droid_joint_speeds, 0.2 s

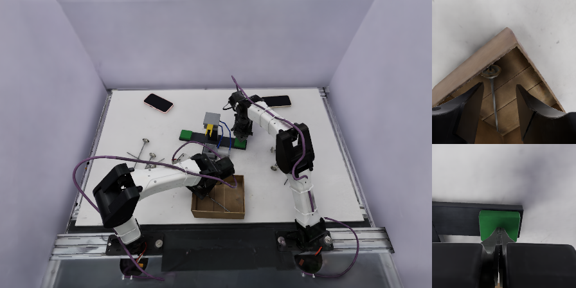R joints 26 132 113 -60 8 35, 425 -105 41, 24 -4 -97, -17 -99 0, 0. L joints -61 97 69 -62 -24 -113, 188 56 69, 36 22 -91, 76 -63 15, 44. Camera -158 15 926, 53 -1 -85, -2 -100 0

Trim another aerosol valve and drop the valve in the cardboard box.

[0.00, 0.00, 0.00, 0.00, 0.00, 0.02, 1.00, 0.01, 0.00, -0.01, 0.02, 0.01, 0.01, 0.52]
